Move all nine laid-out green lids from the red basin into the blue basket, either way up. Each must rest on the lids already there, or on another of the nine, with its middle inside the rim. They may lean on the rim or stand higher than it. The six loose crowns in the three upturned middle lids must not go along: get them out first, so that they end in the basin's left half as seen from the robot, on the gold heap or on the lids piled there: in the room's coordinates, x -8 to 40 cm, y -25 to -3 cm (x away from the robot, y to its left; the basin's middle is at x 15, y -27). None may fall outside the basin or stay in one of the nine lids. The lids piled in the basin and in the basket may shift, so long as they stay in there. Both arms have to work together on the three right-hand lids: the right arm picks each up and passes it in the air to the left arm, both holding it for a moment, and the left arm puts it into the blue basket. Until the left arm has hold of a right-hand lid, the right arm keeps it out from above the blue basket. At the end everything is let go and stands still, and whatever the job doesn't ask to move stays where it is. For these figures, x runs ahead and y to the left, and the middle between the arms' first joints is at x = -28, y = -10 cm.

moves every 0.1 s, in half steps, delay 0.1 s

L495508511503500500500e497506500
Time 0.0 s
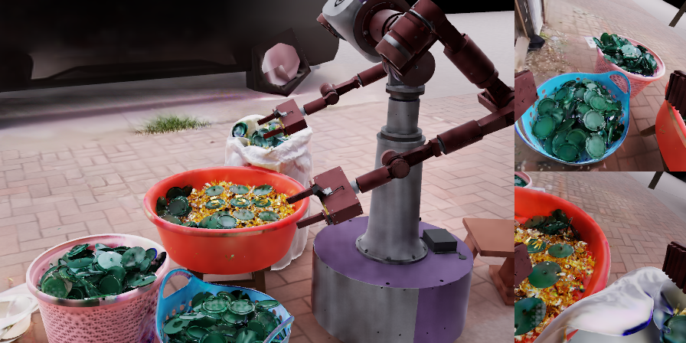C520 R502663816408539490478473594092e651592846 L522663612408538492480472594092e672598641

R495494496 L479526546512504497500e484522501
R495494496 L460548592522508494500e470542500
R497496498 L442566641528512488500e452562507
R498496499 L429572688535518486500e434576509
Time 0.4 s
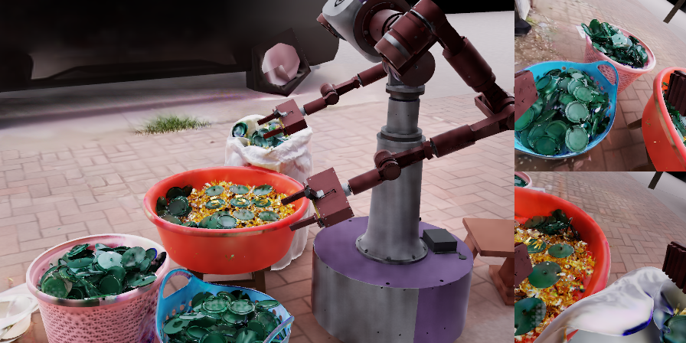C520 R502663816408539490478473594092e651592846 L516671626410543500482462591092e668603641

L426568733537528483500e417584509
L429556770535536479500e400590511
L445544792531542475500e385588512
L465528802521548475500e368584515
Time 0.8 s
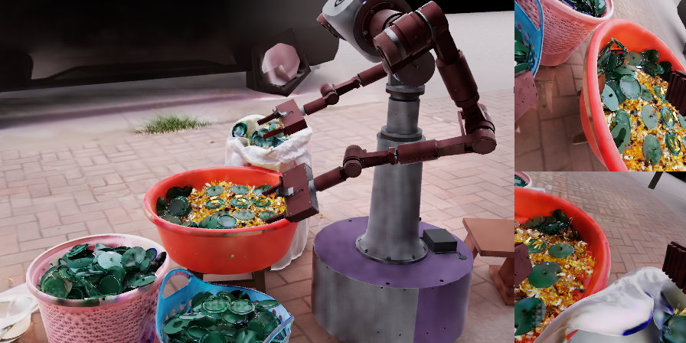C520 R502663816408539490478473594092e651592846 L503686679421553532493441581092e650620644

L492520785509552474500e358574515
L518516759495554476500e349562516
L536522715483554480500e344546517
L543534661469552485500e344532517
